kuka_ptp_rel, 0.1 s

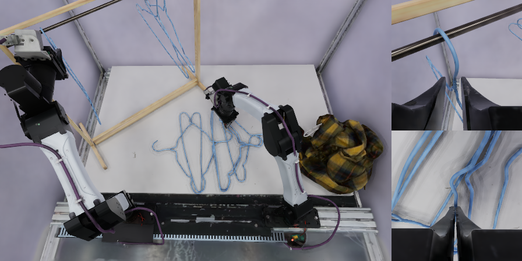R joints 30 130 105 -53 -1 -8, 393 -75 32, 16 13 -98, 62 -78 0, 3. L joints 32 66 87 -12 24 4, 338 437 511, 98 12 14, 14 -98 -12, 20. Camera -160 16 962, 49 4 -87, 3 -100 -3

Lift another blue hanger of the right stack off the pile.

R: PTP_REL {A1 0.09, A2 -0.35, A3 0.16, A4 -0.41, A5 0.06, A6 0.10}
R: GRIP(0.0)
L: PTP_REL {A1 1.30, A2 -1.75, A3 -1.13, A4 -0.47, A5 1.25, A6 -0.06}
L: GRIP(20.8)
